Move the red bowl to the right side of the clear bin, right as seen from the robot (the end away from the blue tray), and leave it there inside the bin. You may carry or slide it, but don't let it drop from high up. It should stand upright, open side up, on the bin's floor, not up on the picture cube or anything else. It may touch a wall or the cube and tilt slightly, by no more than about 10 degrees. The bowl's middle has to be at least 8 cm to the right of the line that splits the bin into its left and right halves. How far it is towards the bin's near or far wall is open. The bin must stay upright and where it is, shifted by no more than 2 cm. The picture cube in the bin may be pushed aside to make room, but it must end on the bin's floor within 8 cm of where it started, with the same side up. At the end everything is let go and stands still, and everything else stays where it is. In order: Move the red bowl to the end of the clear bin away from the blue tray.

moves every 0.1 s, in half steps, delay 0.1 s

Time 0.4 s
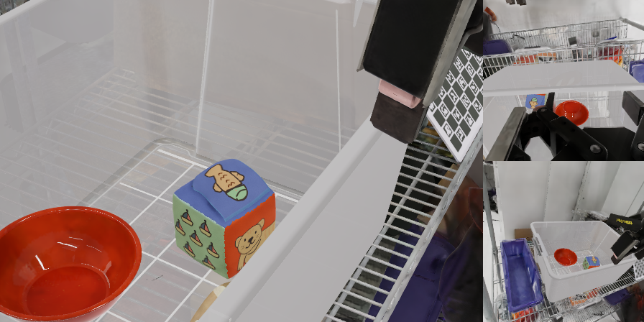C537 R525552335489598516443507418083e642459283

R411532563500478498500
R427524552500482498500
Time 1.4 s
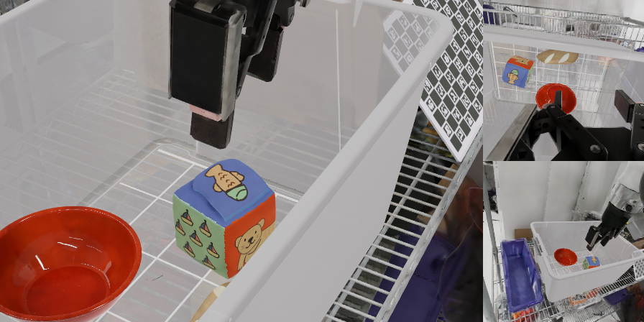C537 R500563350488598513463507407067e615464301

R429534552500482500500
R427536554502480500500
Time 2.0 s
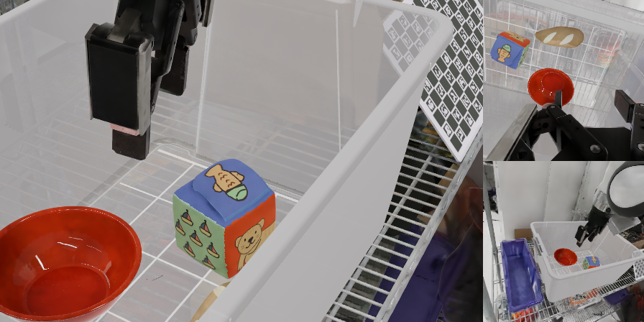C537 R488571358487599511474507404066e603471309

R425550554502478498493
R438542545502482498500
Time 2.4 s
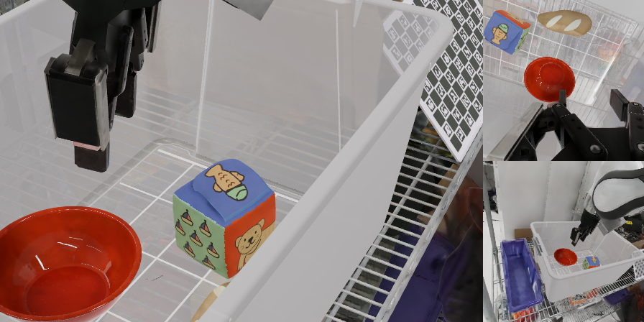C537 R478579364486599510483507402057e594479315

R436560547500478498500
R449548540500482498500
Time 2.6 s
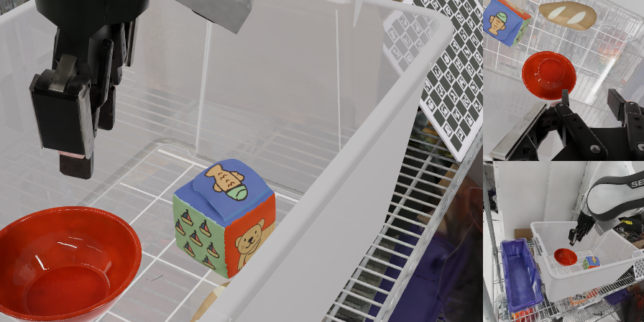C537 R474583366485599509488507401052e590483318

R449556536500480498500
R449562534500480498500
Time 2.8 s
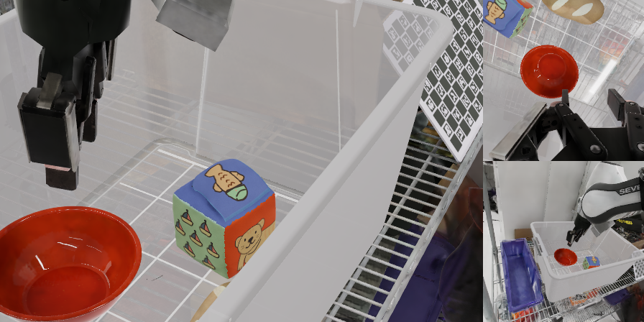C537 R471586368485599508491507401052e587487319

R447570534500478496500
R458558529500482498500
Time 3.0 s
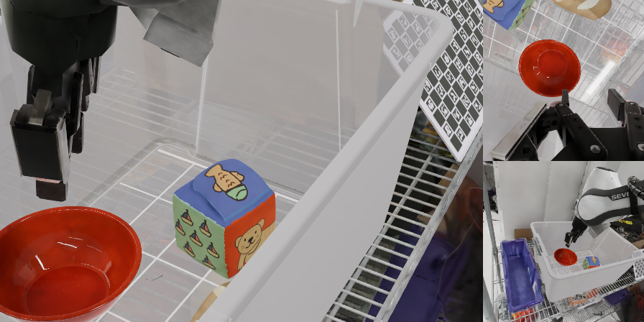C537 R468590370485599508496508400052e584491321

R460564525498482498500
R462570523498480496500
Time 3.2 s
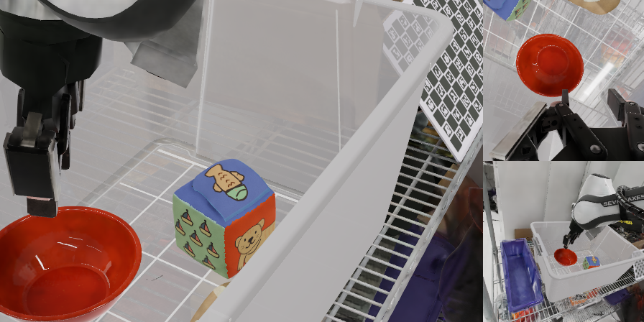C537 R465597372485599507501507400052e581497323

R462574521498478496500
R468564519500482498500
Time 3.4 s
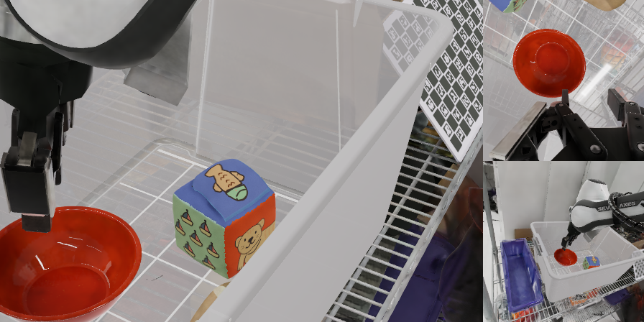C537 R463601372485599506504507400052e579501325

R475560516500486498500
R481552512500490498500
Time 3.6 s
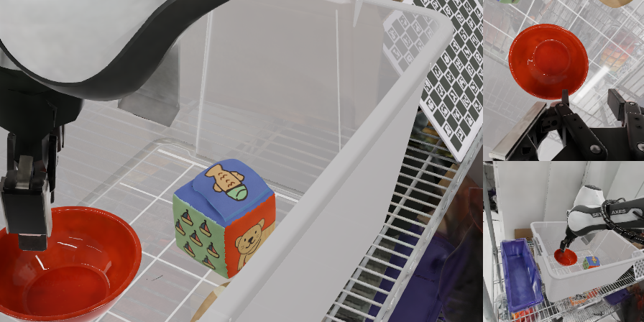C537 R461607373485599506509507401052e576507326

R483544509500492500500
R485538507
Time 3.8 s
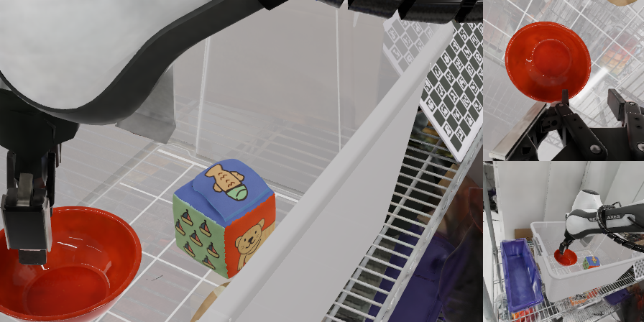C537 R460610373486599505510507401052e575510327

R487532507
R487524507
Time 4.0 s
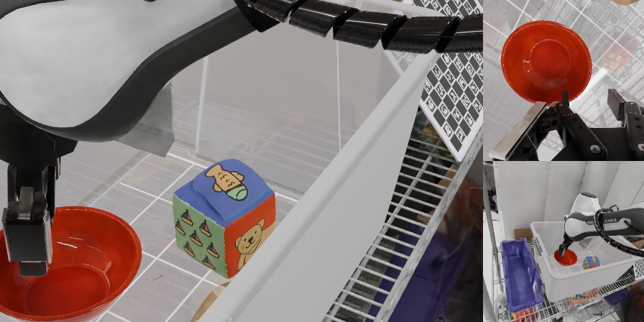C537 R460614373486599504511506401052e574513327

R487520507
R487518507
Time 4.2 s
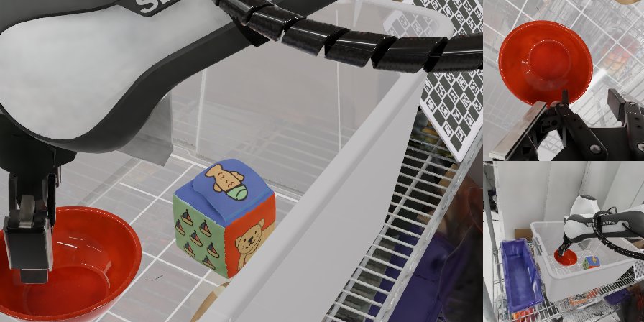C537 R460615374486599504511506401052e574514327

R488520505
R488520505
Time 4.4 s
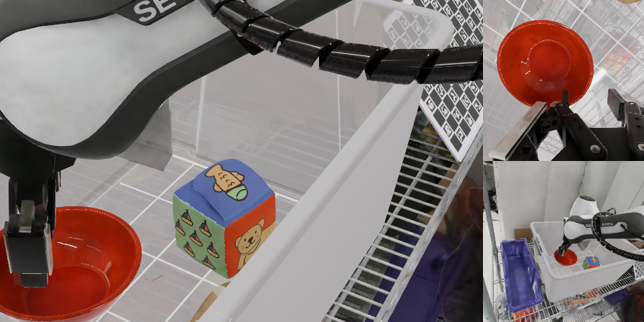C537 R459617374486599504511506401052e574515328

R488516505
R490510505
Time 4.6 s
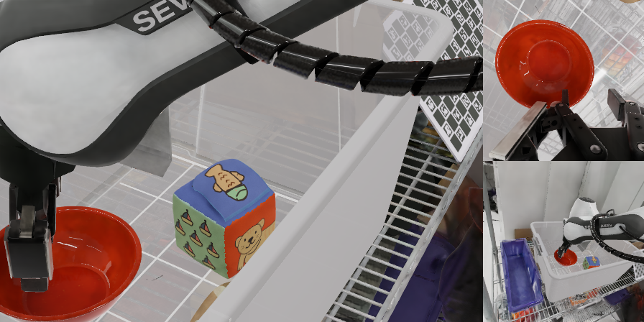C537 R459618374486599504511505401052e573516328

R490504505
R490502505
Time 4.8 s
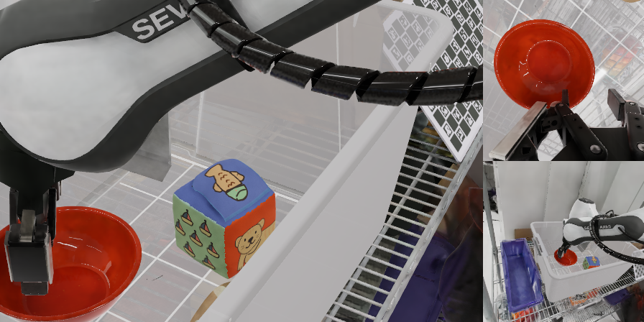C537 R459619374486599504511505401052e573517328

R490500503
R492500503
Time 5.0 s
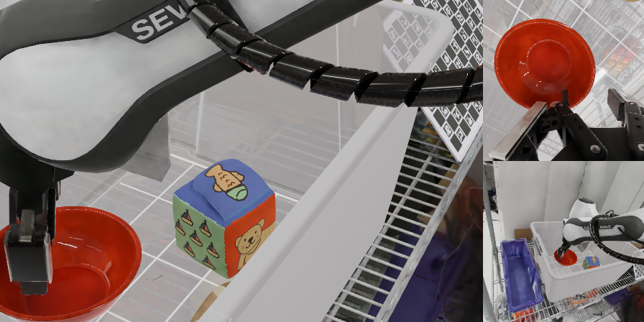C537 R459619374486599504511506401052e573517328

R494502501
R496502502
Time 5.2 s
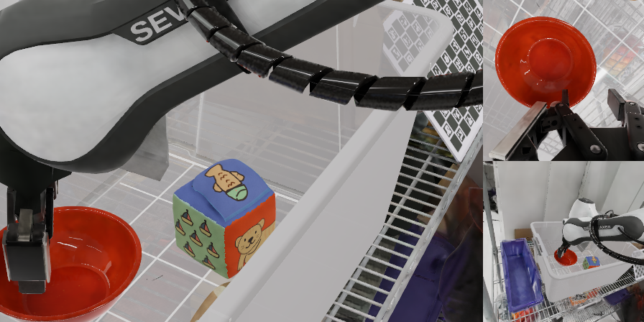C537 R458619374486599505512506401052e573517328

hold
hold
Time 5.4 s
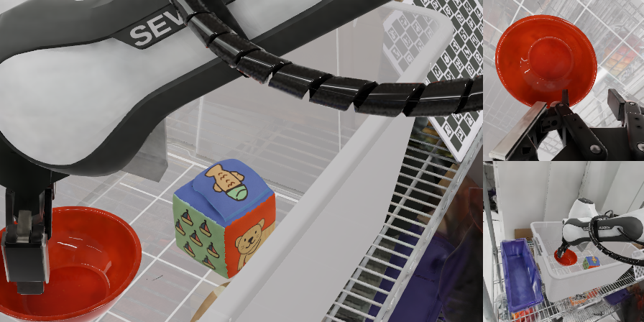C537 R458619374485599505512507401052e573518328

hold
hold
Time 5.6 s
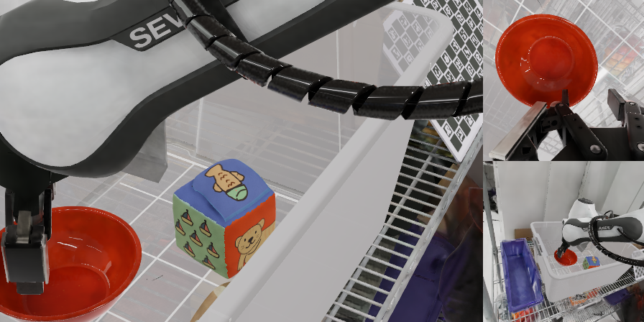C537 R458619374485599505513507401052e573518328

hold
R519522494505490492500
R537544489509482485500
R541564487512478481500
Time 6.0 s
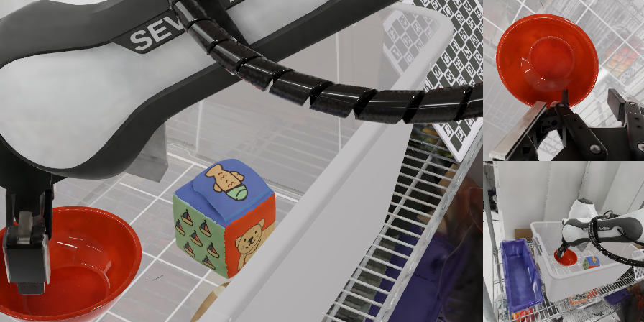C537 R458620374486599506515508401052e573518328

R541576489512476479500
R530570496510480481500
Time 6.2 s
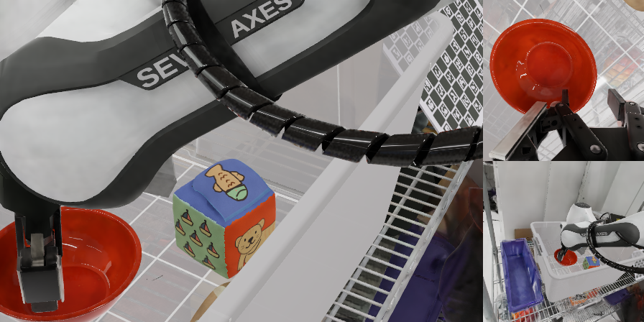C537 R461626373491599508523510403052e572520327

R524562504507486485500
R513546509507492491500
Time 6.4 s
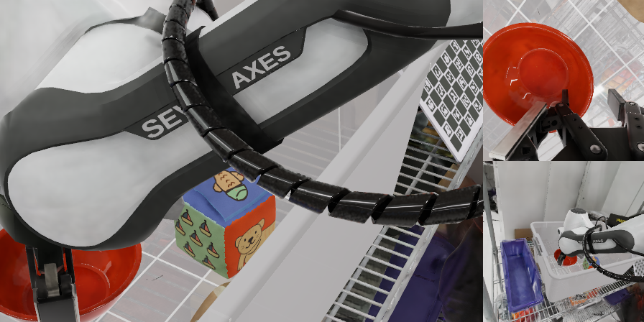C537 R463632372494599510528511405052e571523327

R509534513505496492500
R505520512502498494460
